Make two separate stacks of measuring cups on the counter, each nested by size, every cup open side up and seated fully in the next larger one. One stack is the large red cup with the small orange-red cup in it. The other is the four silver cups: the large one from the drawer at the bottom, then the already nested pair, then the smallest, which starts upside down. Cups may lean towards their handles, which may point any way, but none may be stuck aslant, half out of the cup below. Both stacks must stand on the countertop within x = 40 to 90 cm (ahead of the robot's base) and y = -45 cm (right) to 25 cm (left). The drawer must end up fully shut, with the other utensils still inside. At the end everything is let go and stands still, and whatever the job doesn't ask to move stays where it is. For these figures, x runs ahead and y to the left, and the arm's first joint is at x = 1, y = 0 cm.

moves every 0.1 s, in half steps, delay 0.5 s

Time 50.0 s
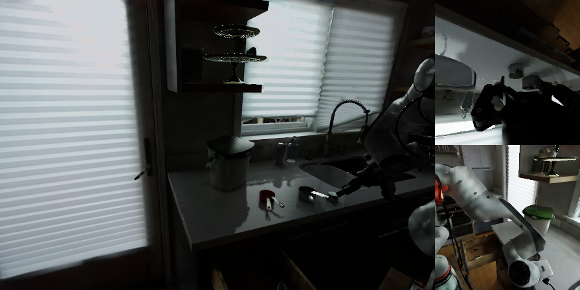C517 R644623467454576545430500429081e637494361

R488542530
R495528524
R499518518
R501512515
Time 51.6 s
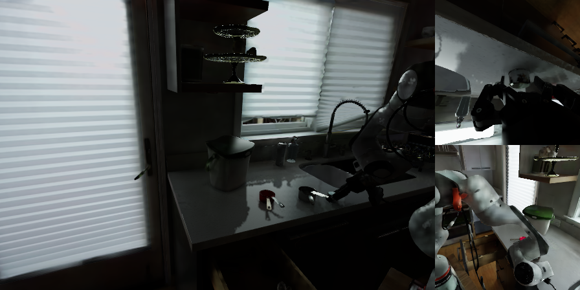C517 R638633473454577545430500429081e636499371

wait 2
R498498498500500500460
R498498498500500500460
R498498498500500500460
R498498498500500500460
R498486498500502502460
R498474500498502502460
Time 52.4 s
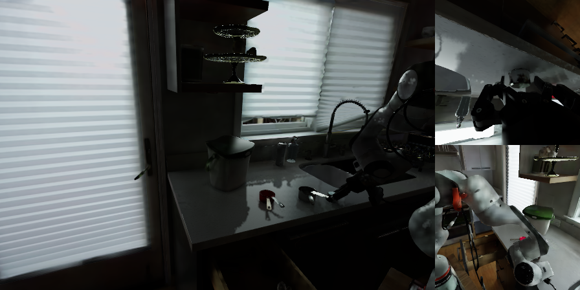C517 R638633473454577545430500429080e636499371

R488444510482514509460
R486442510478516510460
R476420520466526516490
R475434514471522515490
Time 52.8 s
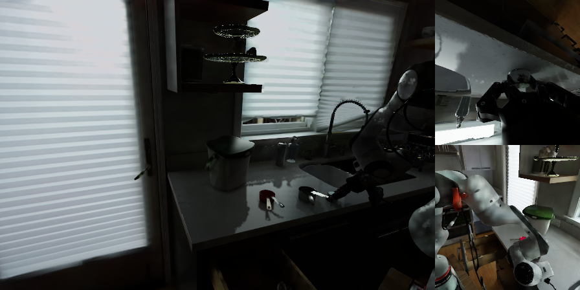C517 R638633473454577545430500429053e636499371

R470434519460530519490
R477452512464526516490
R473444521451534521490
R470452527440544525490
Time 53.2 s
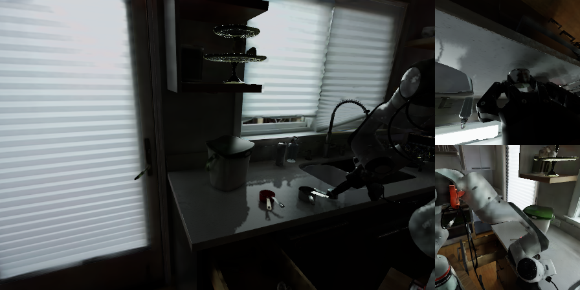C517 R637628475455578543426494433053e636498369

R465456534429552529490
R465470542425556530490
R467488547421556530490
R468506549419556529490
